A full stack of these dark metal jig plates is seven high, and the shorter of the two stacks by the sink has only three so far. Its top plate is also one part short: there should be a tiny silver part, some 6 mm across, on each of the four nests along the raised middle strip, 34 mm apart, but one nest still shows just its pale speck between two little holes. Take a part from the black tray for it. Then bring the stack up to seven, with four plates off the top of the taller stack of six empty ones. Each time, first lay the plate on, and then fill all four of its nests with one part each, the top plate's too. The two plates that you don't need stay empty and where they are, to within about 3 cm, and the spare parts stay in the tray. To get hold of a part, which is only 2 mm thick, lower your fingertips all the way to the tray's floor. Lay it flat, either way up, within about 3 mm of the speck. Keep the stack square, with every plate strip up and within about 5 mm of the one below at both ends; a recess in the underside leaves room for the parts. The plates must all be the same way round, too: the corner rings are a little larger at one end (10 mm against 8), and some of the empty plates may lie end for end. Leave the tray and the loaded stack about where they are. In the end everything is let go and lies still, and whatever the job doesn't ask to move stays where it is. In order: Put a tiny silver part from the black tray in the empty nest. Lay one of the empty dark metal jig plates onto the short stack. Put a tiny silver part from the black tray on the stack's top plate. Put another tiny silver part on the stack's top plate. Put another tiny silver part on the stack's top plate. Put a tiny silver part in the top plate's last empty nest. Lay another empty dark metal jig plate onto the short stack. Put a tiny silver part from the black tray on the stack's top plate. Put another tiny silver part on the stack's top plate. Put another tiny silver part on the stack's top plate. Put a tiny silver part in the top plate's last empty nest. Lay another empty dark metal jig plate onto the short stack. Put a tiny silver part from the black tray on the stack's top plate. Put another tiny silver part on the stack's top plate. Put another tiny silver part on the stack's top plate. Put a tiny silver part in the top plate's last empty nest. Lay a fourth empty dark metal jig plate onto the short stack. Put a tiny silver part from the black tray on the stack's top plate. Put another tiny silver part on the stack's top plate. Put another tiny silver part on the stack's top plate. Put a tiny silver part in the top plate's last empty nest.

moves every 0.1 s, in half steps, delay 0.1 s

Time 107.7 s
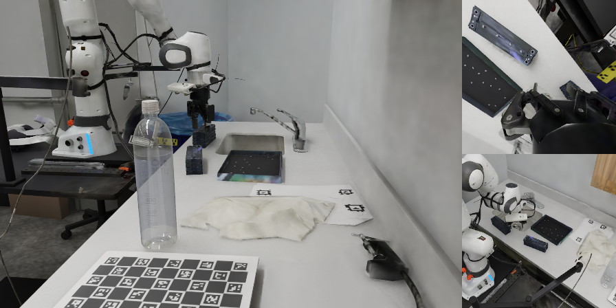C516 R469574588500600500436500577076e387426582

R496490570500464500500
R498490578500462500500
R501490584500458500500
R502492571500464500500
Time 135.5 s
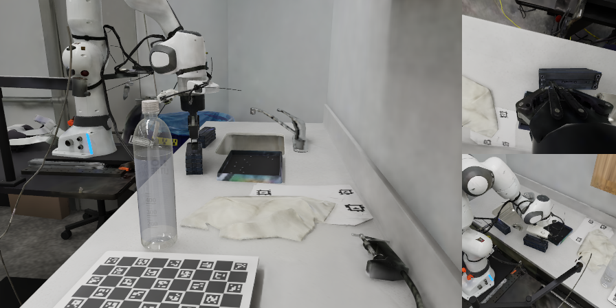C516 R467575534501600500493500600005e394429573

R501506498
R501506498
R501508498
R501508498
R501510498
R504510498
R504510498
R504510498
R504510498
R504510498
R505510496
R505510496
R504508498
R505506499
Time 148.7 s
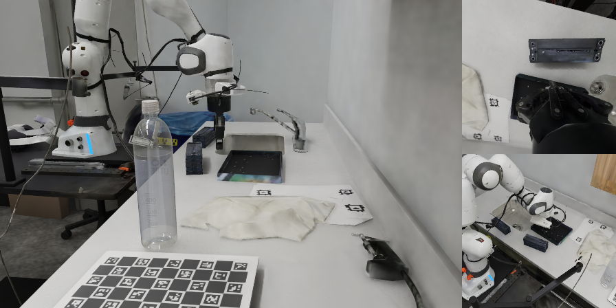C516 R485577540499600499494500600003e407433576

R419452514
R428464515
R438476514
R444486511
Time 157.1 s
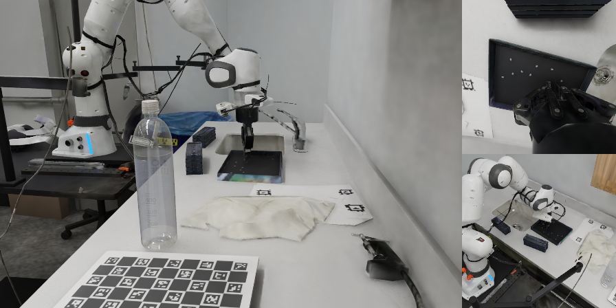C516 R510588550500600499492501600017e427446580

R506518494
R506516494
R506516494
R504516493
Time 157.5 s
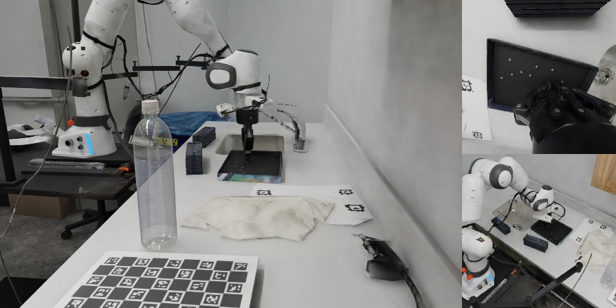C516 R510589550500600499492501600017e427446580

R504516493
R504516493
R504516493
R506516494
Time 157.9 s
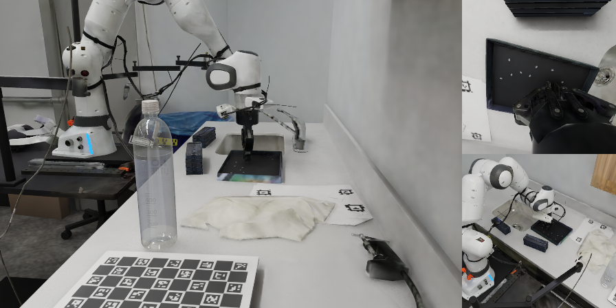C516 R510590550500600499492501600017e428447580

R506516494
R506516494
R506516494
R505514491
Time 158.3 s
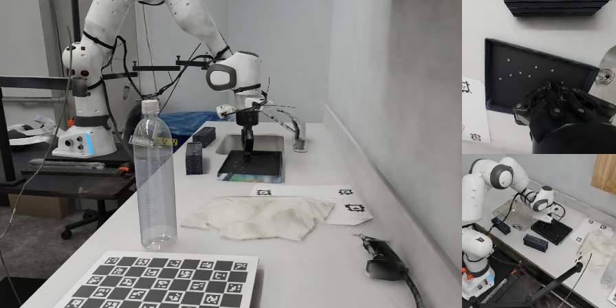C516 R510591551499600499492501600017e428447580

R505514491
R505514491
R507512492
R506512494
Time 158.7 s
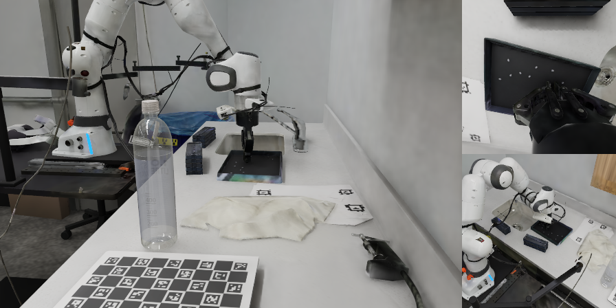C516 R510591550500600500492500600017e428447580

R505508496
R503504499
hold
R499504502
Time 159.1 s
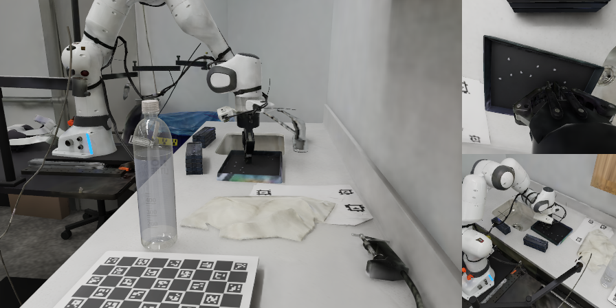C516 R511592550500600500492500600017e429448579

R499504502
R499504502
R499504502
R499504502
R499504502
R499504502
R499504502
R499504502500500500483
R499504502500500500483
R498504499500500500485
R495504492497502501495
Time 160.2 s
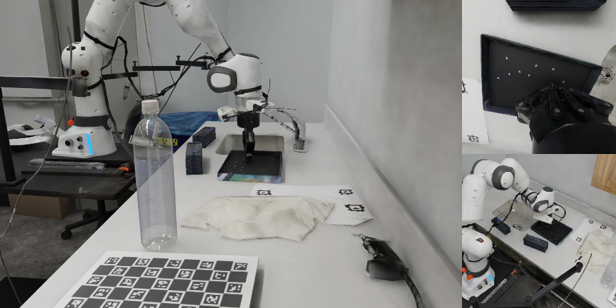C516 R511592551500600501492499600004e429448579

R496504491
R496504491
R496504491
R496504491
R496504491
R496504491
R496504491
R496504491
R496504491
R496504491
R496504491
R496504491
R496504491
R496504491
R496504491
R496504491
R496504491
R496504491
R496504491
R496504491
R496490491
R496476491
R474448496
R453418500
R427408505
R398404514
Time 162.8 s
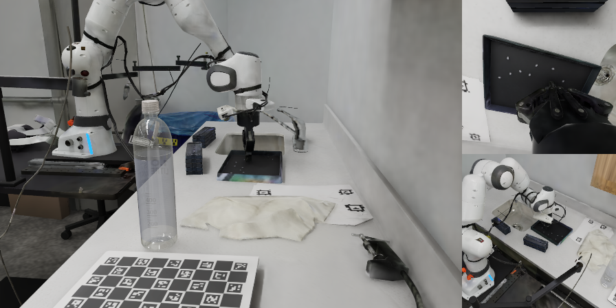C516 R511590550501600500492500600003e427447579

R380410521
R394428521
R392434521
R390440520
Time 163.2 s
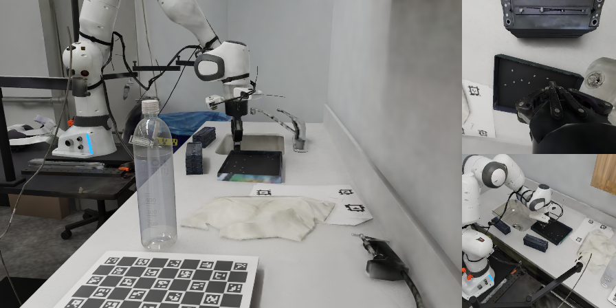C516 R501582552501600500492500600003e418439580

R383440521
R401448518
R399448521
R395450523
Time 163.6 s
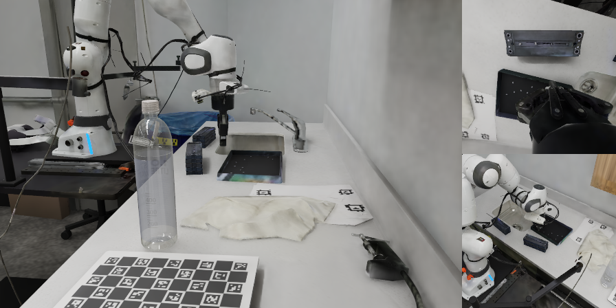C516 R489578554499600500492500600003e408433579

R392450524
R405454522
R414466523
R422480521
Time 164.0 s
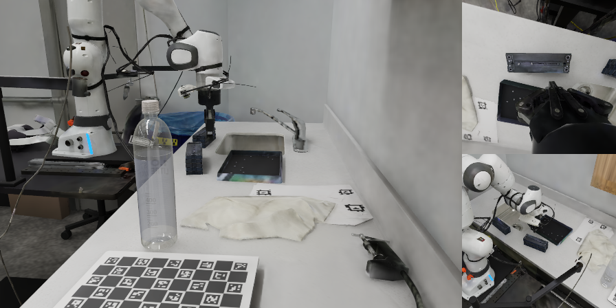C516 R478574556498600499492500600003e397429578

R430490516
R436494513
R448492509
R462494505
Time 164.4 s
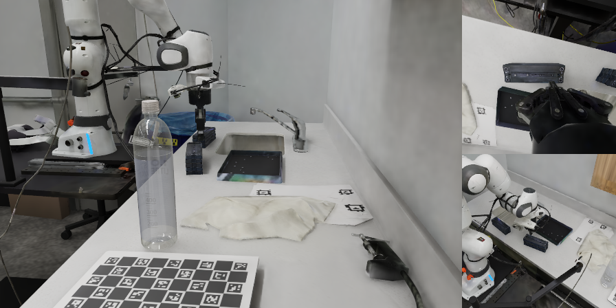C516 R470575558499600500492500600003e390427577

R471496501
R477500500
R479498499
R482498499
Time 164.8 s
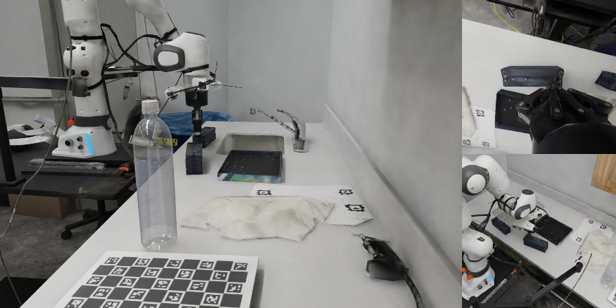C516 R468576559499600500492500600003e389427577

R484496500
R485496498
R485496498
R485496498
R487496499
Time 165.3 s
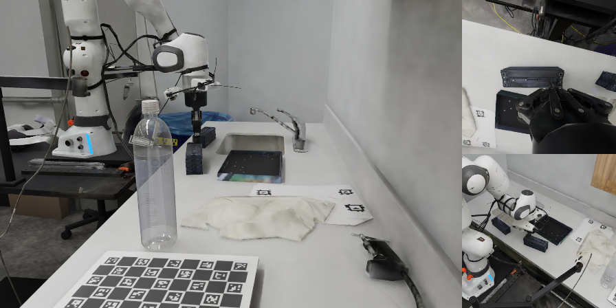C516 R467576559500600500492500600003e389427577

R489494503
R494492506
R498492508
R499492506
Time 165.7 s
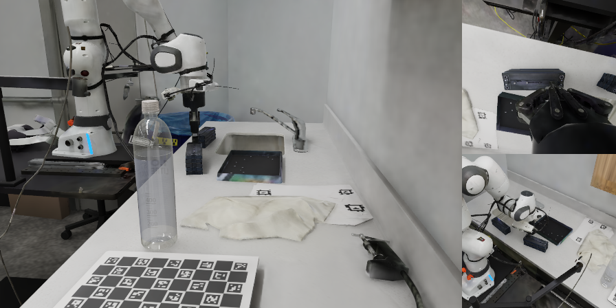C516 R466576558500600499493501600003e388427576

R501496503
hold
R498504499
R498506499
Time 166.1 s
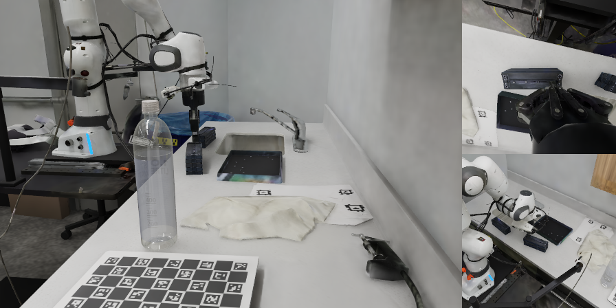C516 R466575559501600500493500600003e387427576

R498506499
R501506498
R501508498
R504508498
R504508498
R504510498
R504510498
R504510498
R504510498
R504508498
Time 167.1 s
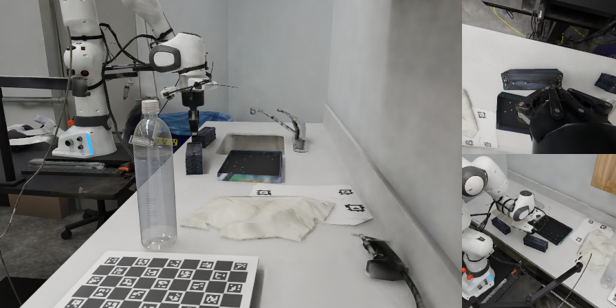C516 R465576559500600500493500600003e387427576

R504506498
R504502500
R504500500
R504498500
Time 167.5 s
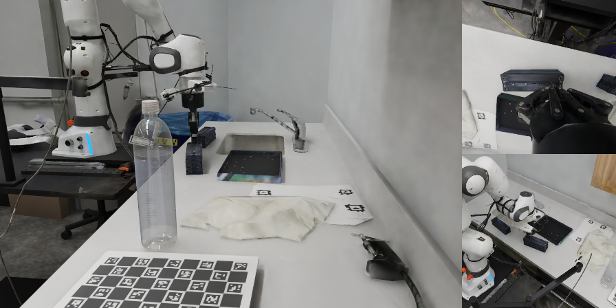C516 R465577559500600499493501600003e388427577

R504498500
hold
hold
hold
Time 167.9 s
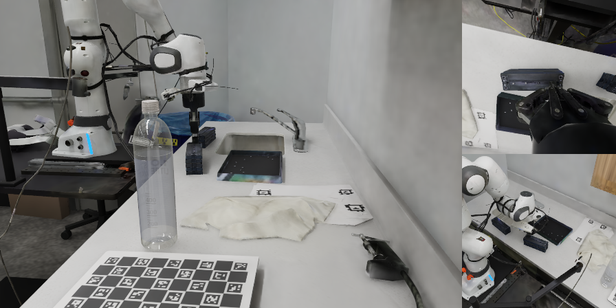C516 R466577559500600499493501600003e389427577

hold
hold
R500500500502498501514
R500498500502500501514
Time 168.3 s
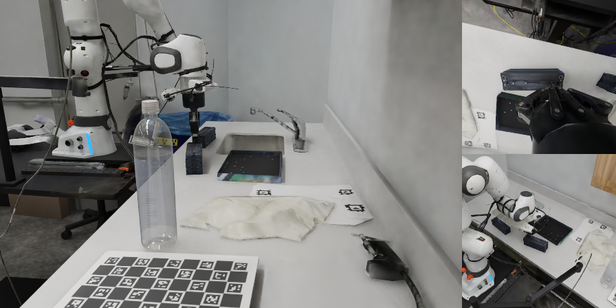C516 R466577559500600500493500600003e389427577

R500498500502500501513
hold
hold
hold
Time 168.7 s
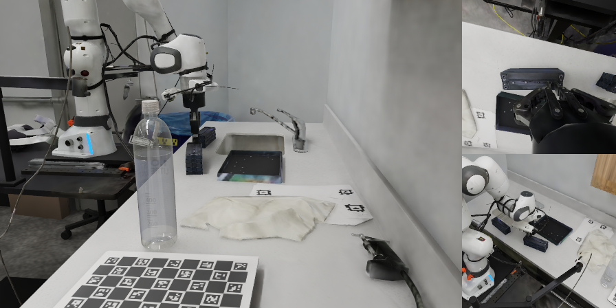C516 R466577559500600500493500600017e389427577

hold
hold
hold
hold
hold
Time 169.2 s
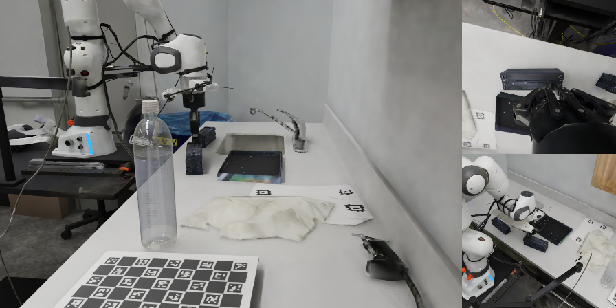C516 R466577559500600500493500600017e389427577

R498488499
R498476499
R526468499
R554462500
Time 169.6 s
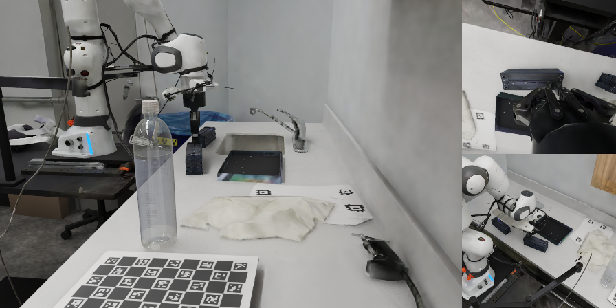C516 R466576559499600501493499600017e389427577

R577476500
R591496501
R598520500
R571528498
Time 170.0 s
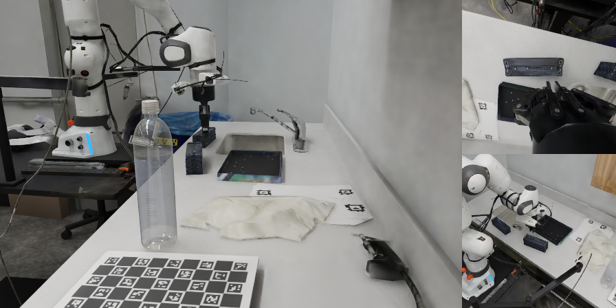C516 R476571559501600501493499600017e391428577

R574536498
R578538498
R593538497
R572530497
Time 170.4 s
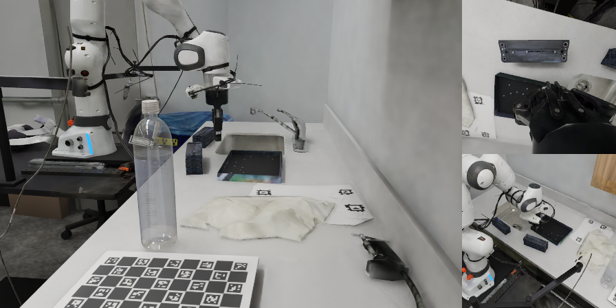C516 R487575559501600501493499600017e402431580

R575536496
R578540495
R583542494
R568536492
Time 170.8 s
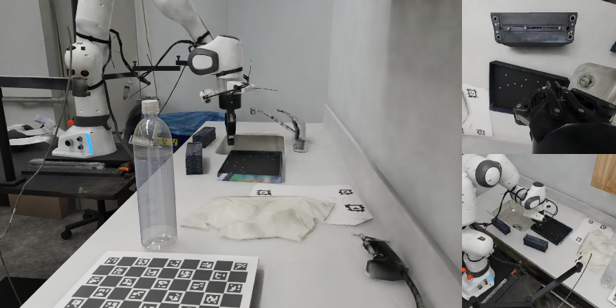C516 R496578559500600500493500600017e411435581

R555542491
R543544491
R536542491
R530540492
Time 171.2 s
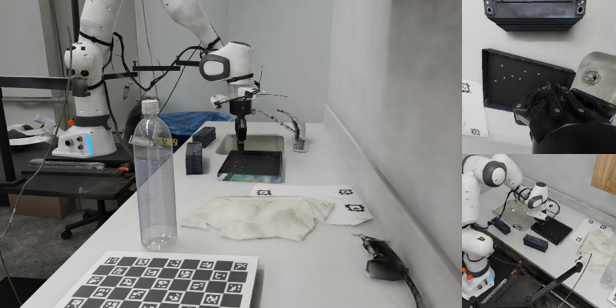C516 R505584559500600500492500600017e420441583

R525530494
R517526494
R513524494
R509522493
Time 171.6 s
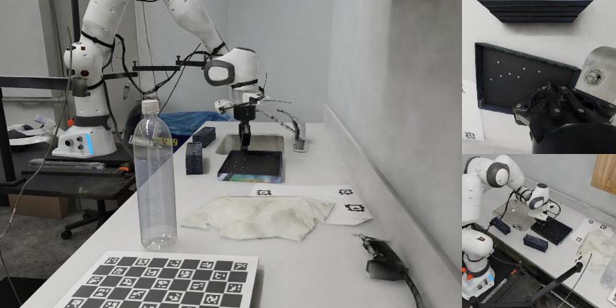C516 R508588559499600500492500600017e425444583

R507518492
R507514492
R509512493
R509510493
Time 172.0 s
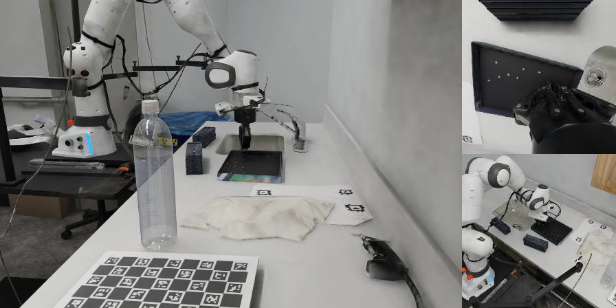C516 R508590559498600500492500600017e426445583

R508510495
R508510495
R507510497
R508508495
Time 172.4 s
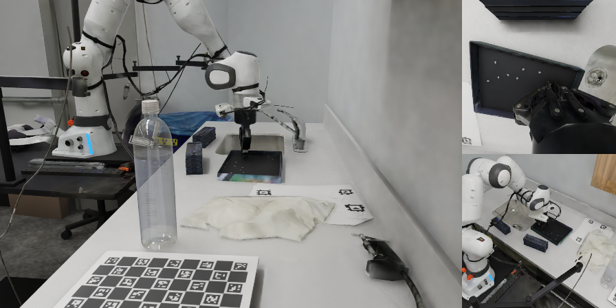C516 R508591559498600501492499600017e427446582

R506508494
R506508494
R506508494
R508508495
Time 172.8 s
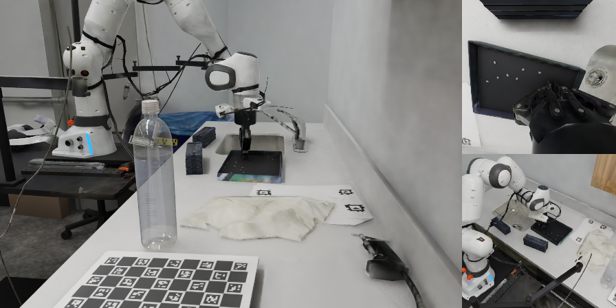C516 R508591559498600501492499600017e427446582

R507508497
R507506497
R508506495
R508506495
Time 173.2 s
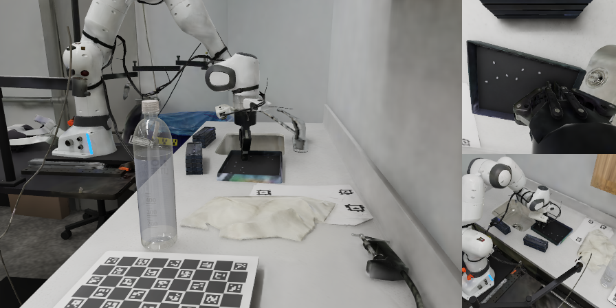C516 R508592559498600501492499600017e427446582

R506506494
R505504496
R502504497
R498504499
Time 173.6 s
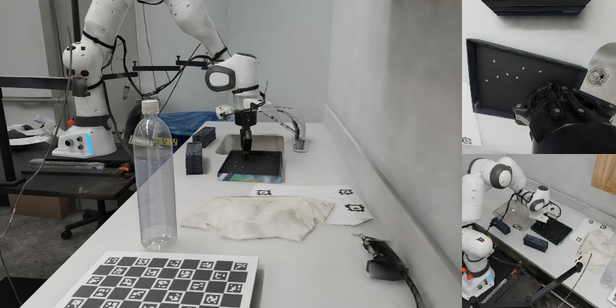C516 R509592558500600501493499600017e428447582

R498504499
R497504501
R496504500
R496504500
R496504500
R496504500
R496504500
R496504500
R496504500
R496504500500500500483
R496504500500500500483
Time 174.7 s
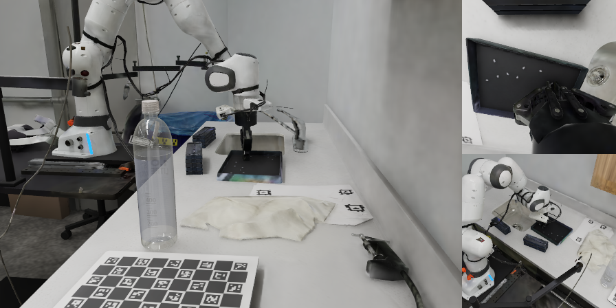C516 R509592558500600501493499600016e428447581

R496504500500500500485
R494504499499500502495
R494504499
R494504499
R494504499
R494504499
R494504499
R494504499
R494504499
R494504499
R494504499
R494504499
R494504499
R494504499
R494504499
R494504499
R494504499
R494504499
R494504499
R494504499
R494504499
R494492499
R494480499
R475450495
R458422491
R433410488
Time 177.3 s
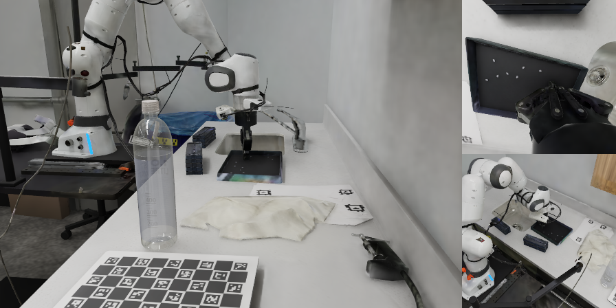C516 R509592558500600500493500600004e427446581

R412402487
R397404492
R414422500
R411428500
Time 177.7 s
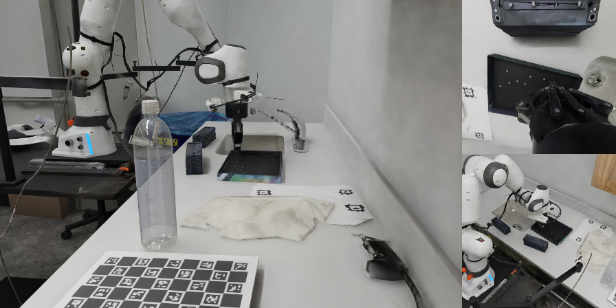C516 R502585555501600500493500600004e420440580

R408434501
R400434496
R419442498
R417442499
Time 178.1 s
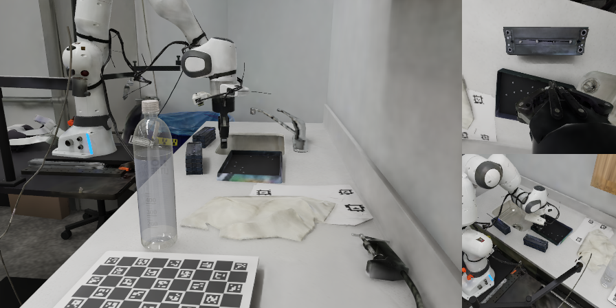C516 R490580553499600500492500600004e410434579

R412444499
R409446497
R422450498
R432462497
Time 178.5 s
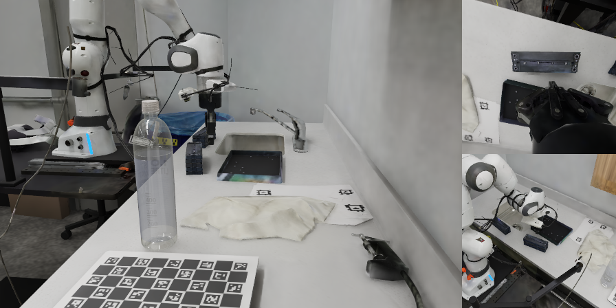C516 R478576551499600500491500600004e399430577

R441472497
R448482497
R456486495
R470484496
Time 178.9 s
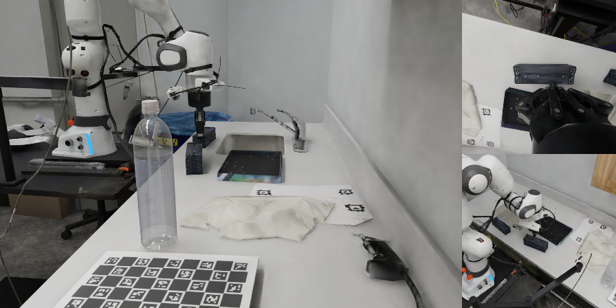C516 R470575551498600501491499600004e392428576

R480488498
R489490498
R494492499
R497492498
